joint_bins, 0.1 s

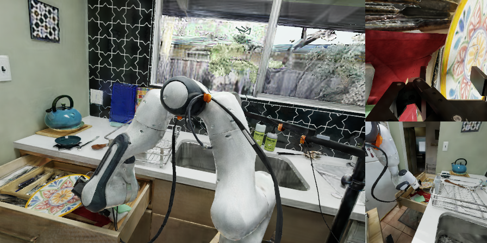R joints -4 28 23 -137 20 207 50, 614 154 -85, 62 16 -77, 64 46 61, 63. Camera -115 481 504, 58 -77 -27, -77 -63 11

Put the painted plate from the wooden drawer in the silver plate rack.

127 128 129 128 126 128 128 63
